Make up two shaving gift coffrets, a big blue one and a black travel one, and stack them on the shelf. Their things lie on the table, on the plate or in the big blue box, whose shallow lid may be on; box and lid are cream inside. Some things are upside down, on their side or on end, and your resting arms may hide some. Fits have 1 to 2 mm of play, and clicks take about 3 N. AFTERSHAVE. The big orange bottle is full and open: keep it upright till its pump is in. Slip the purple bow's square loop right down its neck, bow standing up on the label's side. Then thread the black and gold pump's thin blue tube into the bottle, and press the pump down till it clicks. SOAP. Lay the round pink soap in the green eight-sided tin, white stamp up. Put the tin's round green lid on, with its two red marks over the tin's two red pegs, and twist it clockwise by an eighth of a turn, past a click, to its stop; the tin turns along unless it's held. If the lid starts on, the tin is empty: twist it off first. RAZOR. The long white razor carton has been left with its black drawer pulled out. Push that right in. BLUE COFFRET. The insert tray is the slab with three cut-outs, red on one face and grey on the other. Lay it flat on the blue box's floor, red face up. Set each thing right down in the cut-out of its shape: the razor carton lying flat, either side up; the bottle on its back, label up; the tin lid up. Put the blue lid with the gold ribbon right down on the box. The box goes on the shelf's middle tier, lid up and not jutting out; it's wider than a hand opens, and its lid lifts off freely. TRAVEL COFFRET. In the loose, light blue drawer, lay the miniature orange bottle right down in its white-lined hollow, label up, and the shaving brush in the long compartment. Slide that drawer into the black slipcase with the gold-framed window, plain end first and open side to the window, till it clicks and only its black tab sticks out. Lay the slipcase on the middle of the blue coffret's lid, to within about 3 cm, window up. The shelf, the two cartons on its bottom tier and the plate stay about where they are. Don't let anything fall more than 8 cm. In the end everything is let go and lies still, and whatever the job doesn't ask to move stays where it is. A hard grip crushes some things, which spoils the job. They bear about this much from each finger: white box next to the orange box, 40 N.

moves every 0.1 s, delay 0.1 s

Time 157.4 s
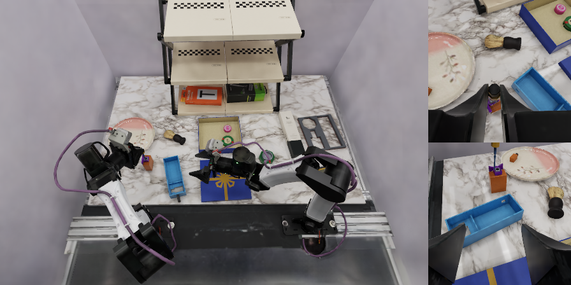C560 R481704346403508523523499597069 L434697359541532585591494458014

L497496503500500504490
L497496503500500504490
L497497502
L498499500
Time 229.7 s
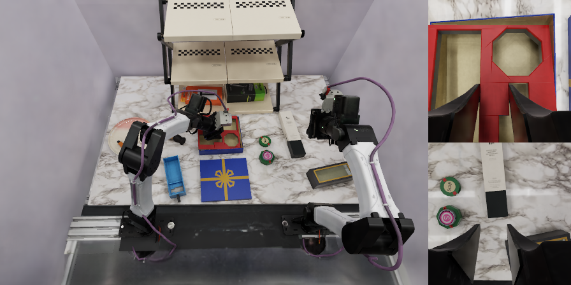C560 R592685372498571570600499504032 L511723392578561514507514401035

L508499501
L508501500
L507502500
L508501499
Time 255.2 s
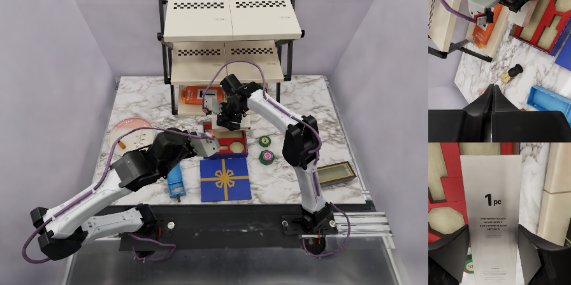C560 R518716399466593516499483598055 L477665354538546580545567441000

R482503511508497507490 L452497496483483480500
R482497513509497507490 L462503498485486480500
R483495514509497507490 L468503500486488479500
R484493515509497507490 L471506504487486478500
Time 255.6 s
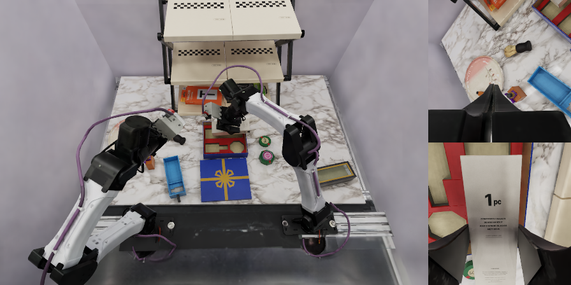C560 R518720398466593514497484599055 L454664356521549584572551453000

R484493515509498507490 L472507507488483476500
R485493514509498507490 L471514515488477473500
R485493514509498507490 L467522522487471471500
R486493513508498507490 L475530525486471472500
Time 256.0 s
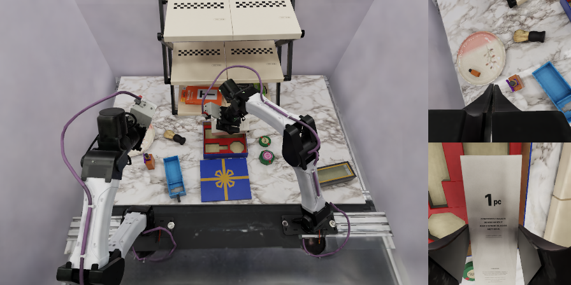C560 R517721398466593515497483598055 L438668359505556583591531473000

R487489514508498506490 L485534528488473473500
R489488513507499506490 L502531525491481478500
R492489510506499505490 L510528520493486482500
R494490507504500503490 L512518512496491488500
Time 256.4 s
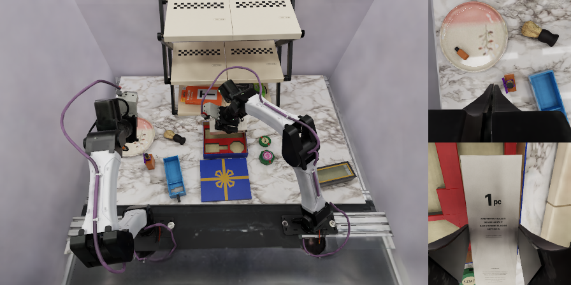C560 R515721400462591518496479598055 L430681367496569573600508497000

R497492504503500502490 L512510509498495491500
R500493501 L511505506499499494500
R500493500 L511503505499501496500
R501495500 L510502503500502497500
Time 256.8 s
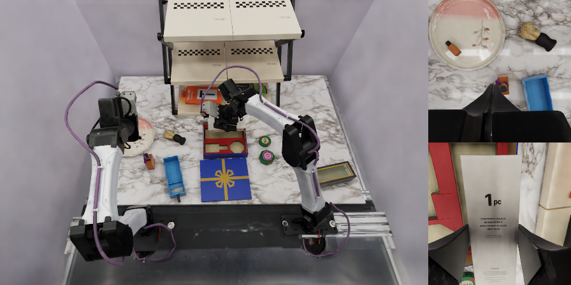C560 R513720402460589520496476597055 L430684368495571570600502505000

R501498499 L510502503500502497500
R501502499 L510501503500502497500
R502503499 L510501503500502497500
R502503499 L509501502500502497500
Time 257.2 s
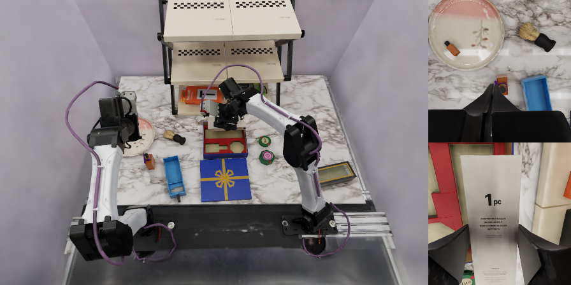C560 R513718402459589521497475597055 L431684369496571570600501505000

R501503499 L506501502
R501503499 L503501501
R501503499 L502501501
R501503499 L502501500
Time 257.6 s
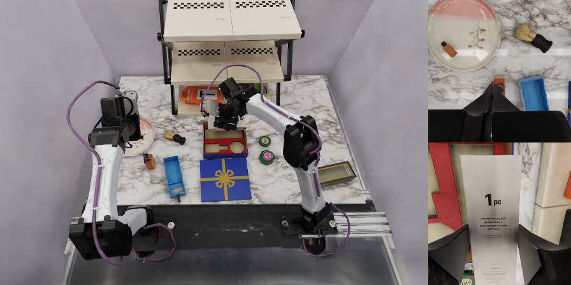C560 R513718402459589521497475597055 L432684369496571571600500505000

R501503499 L502501500
R501503499
R501503499
R501503499
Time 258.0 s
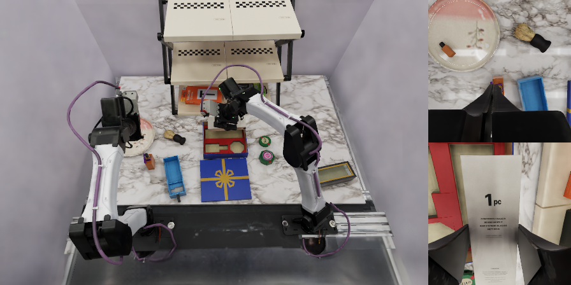C560 R513718402459589521497475597055 L432684369498571571600499504000

R501503499
R501503499
R501503499
R501502499
R501502500
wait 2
R499503499
R497505497
R497505497
R496505497
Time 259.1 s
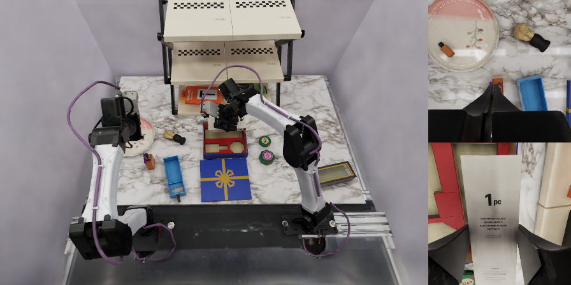C560 R514719400460590520496477597055 L433685369498571571600499504000

R495504500
R496504501
R496504501502501502490
R495503501502501502490
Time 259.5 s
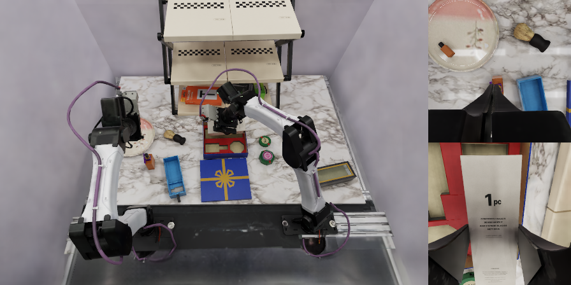C560 R513722398461590518494478597055 L433685369498571571600499504000

R495502501502501502490
R494499502503501502490
R494498503503502502490
R495498503503502502490
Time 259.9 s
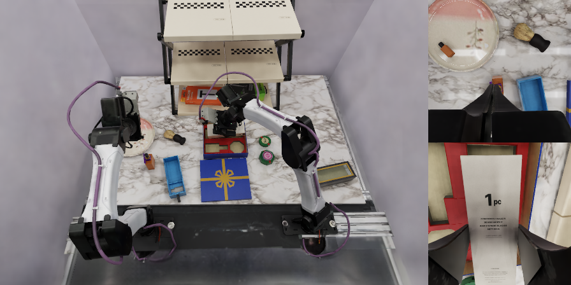C560 R513724397462591517493478597055 L433685369498571571600499504000

R495498502503502503490
R495499502503502503490
R494498502502502503490
R493496501503502503490
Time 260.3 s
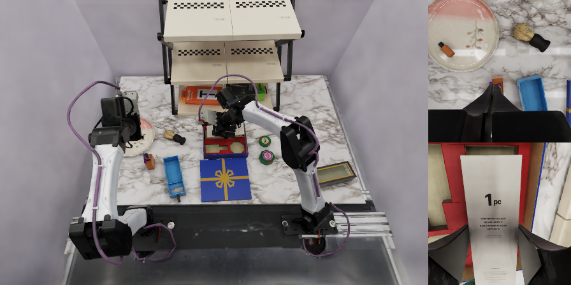C560 R512727397462591518494478597055 L433685369498571571600499504000

R492497500503501503490
R493497501502501503490
R495498499
R495499497
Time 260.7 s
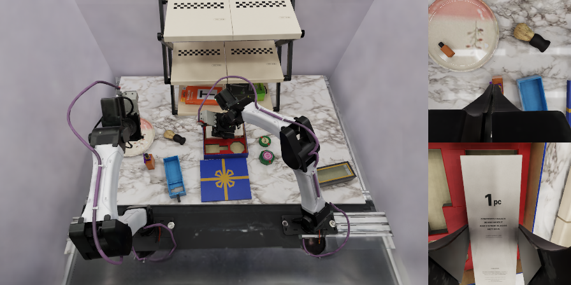C560 R511727396461590519494477597055 L433685369498571571600499504000

R495500494499501501490
R495500492498500501490
R495501489497499501490
R495501489497499501490
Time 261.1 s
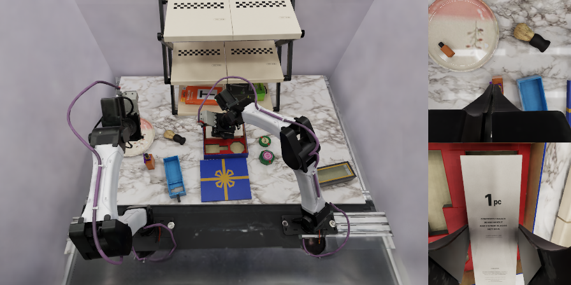C560 R511727396461590520494476597055 L433685369498571571600499504000

R496502492494500502490
R498502495491500504490
R498501496491500504490
R497502499490500505490
R496503503489500505490
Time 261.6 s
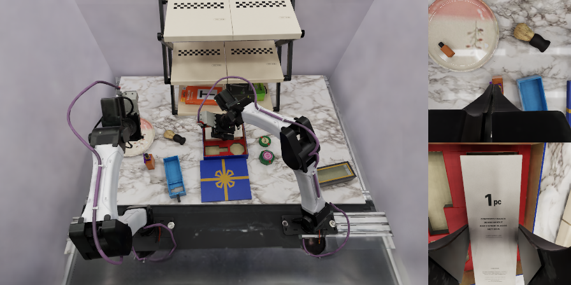C560 R510727394459590516493480598055 L433685369498571571600499504000

R497507505488501506490
R499509505487501506490
R500510502486501506490
R498508502486500506490
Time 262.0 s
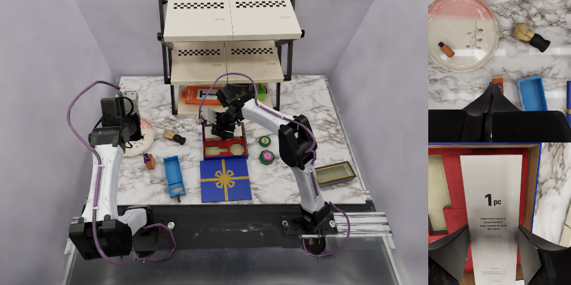C560 R510727395456589508494488599055 L433685369498571571600499504000

R498510503489500504490
R498512504492501503490
R500514503494501502490
R500514503495501501490
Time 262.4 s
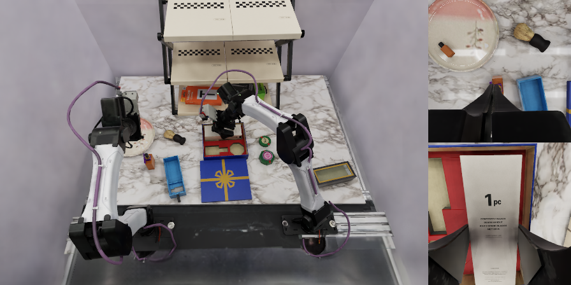C560 R509727396453588503494494600055 L433685369498571571600499504000

R500514503495501501490
R500514503495501501490
R500514503495501501490
R500514503495501501490
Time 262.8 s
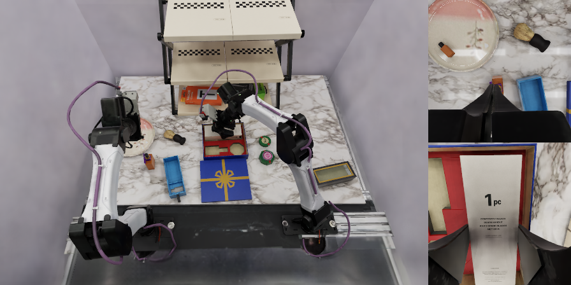C560 R509727396453588502495495600055 L433685369498571571600499504000

R500514502496501501490
R500500500500500500490
hold
hold
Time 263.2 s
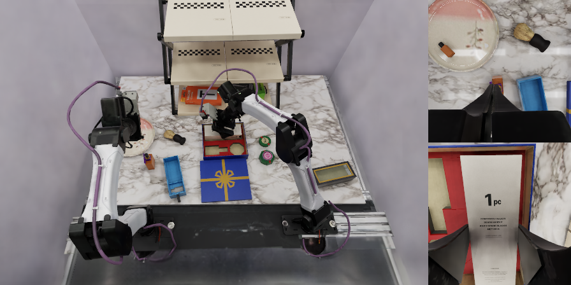C560 R509727397452588500495497600055 L433685369498571571600499504000

hold
R501500499499500500490
R502499498
R502495497
R502492497499500499490
R501488498
R501485499
R499485503502500500490
R499487506504500500490
R501490508507501499490
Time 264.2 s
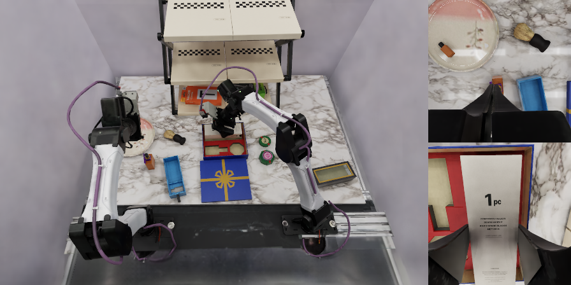C560 R509725396453588500495497600055 L433685369498571571600499504000

R502489510510501498490
R503487509514501496490
R505485506516501495490
R505478503517500496490
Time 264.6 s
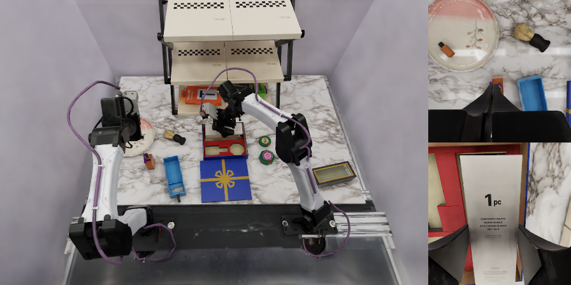C560 R510727398455589504496494600056 L433685369498571571600499504000

R505476501516499495490
R506477501514499496490
R505477502512499497490
R504477502510499498490
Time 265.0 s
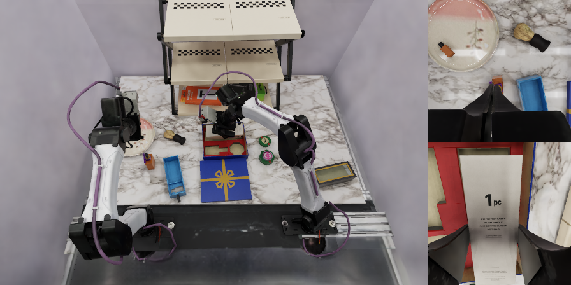C560 R511727397459591511494485599056 L433685369498571571600499504000

R503478501508500499490
R502478502508500500490
R502478502507500500490
R502478502507500500490
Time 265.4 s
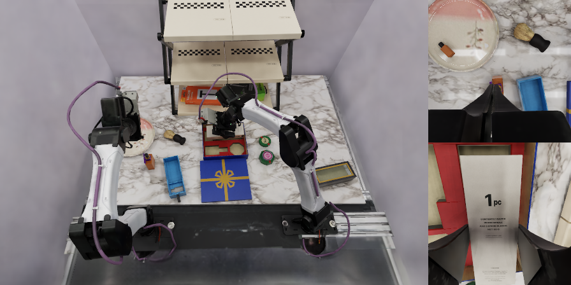C560 R512727396461591513494483598056 L433685369498571571600499504000

R501478502506500501490
R501478502506500501490
R500479502506499501490
R499482502505499501490
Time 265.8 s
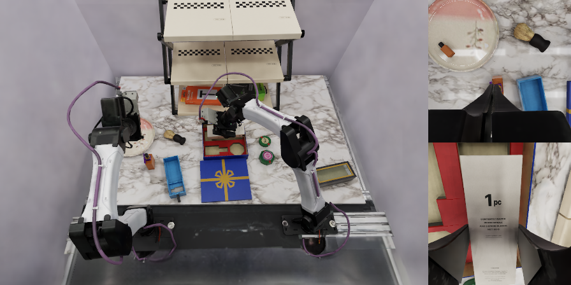C560 R513725396461591516494481598056 L433685369498571571600499504000

R498490501503499501490
hold
R499505500
R499506500
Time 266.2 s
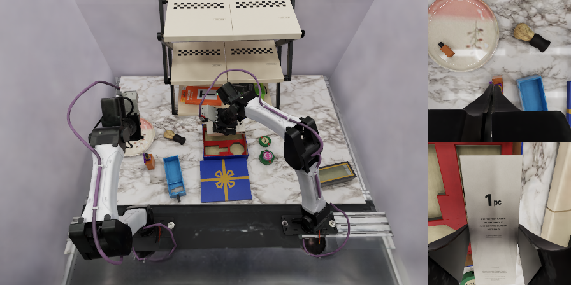C560 R512720397460590519494476597056 L433685369498571571600499504000

R499505500
R499505500
R499505500
R499505500
R500505500
R500505500
R500505499
R500504499
R500504499
R500504500
R500503500
R500503500
R500503500
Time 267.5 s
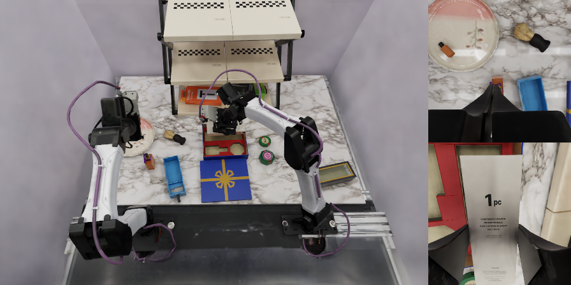C560 R512720397460590519494476597056 L433685369498571571600499504000

hold
hold
hold
hold
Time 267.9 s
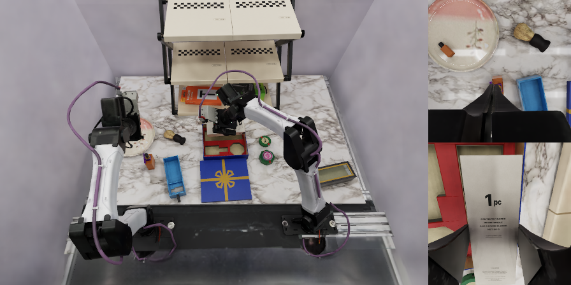C560 R512721397460590519494477597056 L433685369498571571600499504000

hold
R499501498
R498503497
R497506496499500499490
R497506495
R497507495
R496507495
R497507495
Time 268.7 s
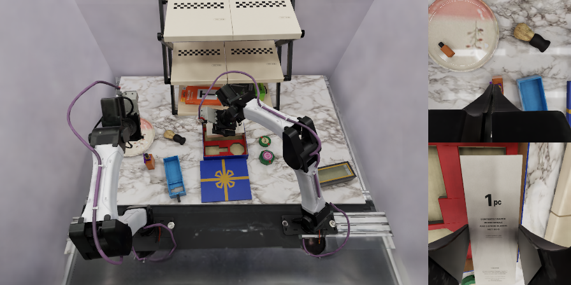C560 R512722396460590518493478597056 L433685369498571571600499504000

R497508495
R497509495
R497508496500502500490
R496509496
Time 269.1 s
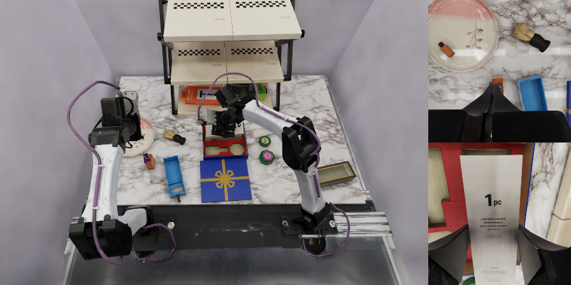C560 R511723395460590517492478597056 L433685369498571571600499504000

R496510495
R497509494
R497508494
R498506492498502500490
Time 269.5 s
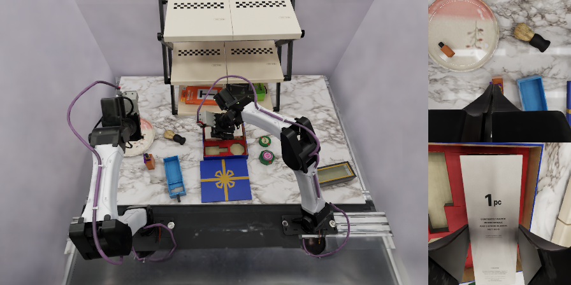C560 R510726394460590517492478597056 L433685369498571571600499504000

R498504490497501500490
R498503488496501500490
R498502488496501500490
R499503491494501501490
R501503494491501502490
